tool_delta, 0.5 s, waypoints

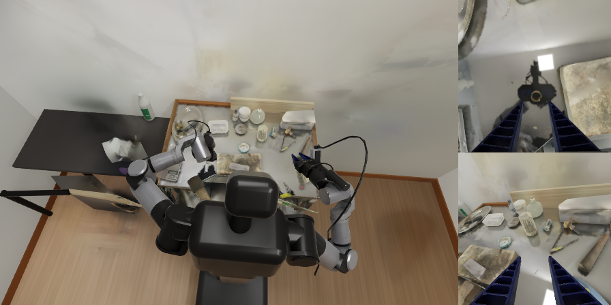R 336 1049 579, -35 36 86, 93 22 29, 41. L -105 1192 630, 6 94 34, 98 0 -19, 39. Camera 1240, 1 87 49, 100 -1 0

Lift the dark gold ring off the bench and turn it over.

R500500500500500500499 L487499536500499498501
